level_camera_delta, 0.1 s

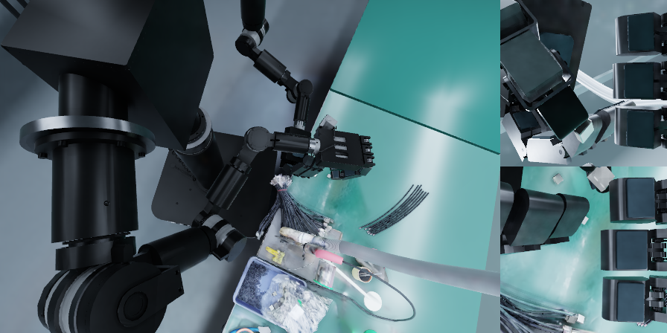R 271 723 283, -13 99 2, -73 -11 67, 11, tips -111 -71 126, -92 -89 115, -66 -104 116, -44 -123 112. L 259 745 272, 57 -75 -33, -63 -15 -76, 25, tips -112 69 129, -97 98 126, -74 117 126, -51 135 118. Base. Camera 920, 0 95 32, 100 0 0

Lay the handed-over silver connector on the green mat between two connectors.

R500500500500500500499t500500500i500500500m500500501r500500500 L500498500500500500499t500500500i500499500m500499500r500499500 B500500500
